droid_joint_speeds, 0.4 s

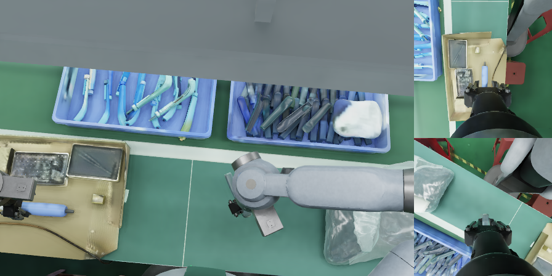R joints -133 -54 93 128 -13 29 -64, 277 -84 101, 0 0 -100, -49 87 0, 25. L joints 154 -20 -119 -124 3 17 85, 229 454 127, 0 4 -100, -100 -2 0, 48. Camera 115 -4 1154, 31 3 -95, 10 -99 0

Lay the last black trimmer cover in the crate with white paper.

[0.03, -0.01, -0.04, -0.01, 0.00, -0.01, 0.04, 1.00, 0.00, 0.00, 0.00, 0.00, 0.00, 0.00, 0.00, 0.53]
